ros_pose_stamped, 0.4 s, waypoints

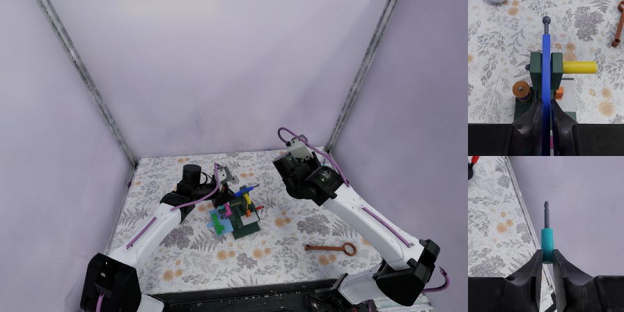R 320 -265 351, 73 -63 -27, -32 -66 68, 12. L 332 30 228, 25 -91 -33, -96 -27 2, 8. Camera -95 53 879, 70 -5 -72, -9 -100 -2
right_pose: {position: {x: 0.3203, y: -0.2654, z: 0.3510}, orientation: {x: 0.796, y: 0.026, z: 0.445, w: 0.410}}
right_gripper: {position: 0.0125}
left_pose: {position: {x: 0.3318, y: 0.0304, z: 0.2285}, orientation: {x: 0.653, y: -0.489, z: 0.457, w: 0.354}}
left_gripper: {position: 0.0083}

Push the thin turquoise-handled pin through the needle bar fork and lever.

right_pose: {position: {x: 0.2528, y: -0.1118, z: 0.3427}, orientation: {x: 0.775, y: 0.169, z: 0.559, w: 0.241}}
right_gripper: {position: 0.0000}
left_pose: {position: {x: 0.3318, y: 0.0303, z: 0.2283}, orientation: {x: 0.653, y: -0.489, z: 0.458, w: 0.353}}
left_gripper: {position: 0.0000}
